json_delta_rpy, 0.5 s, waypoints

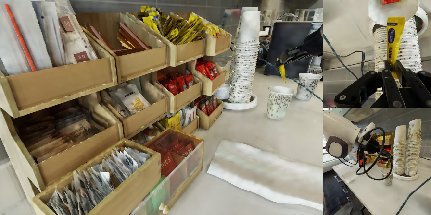R 506 -344 211, 70 -41 -59, 50 86 0, 16. Camera 410 501 375, 56 -71 -42, -79 -61 -2

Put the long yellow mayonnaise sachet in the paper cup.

{"arm": {"position": {"x": -7.8, "y": 4.6, "z": -57.0}, "rotation": {"roll": -0.3, "pitch": -0.3, "yaw": -0.3}, "grip": 0.03}}
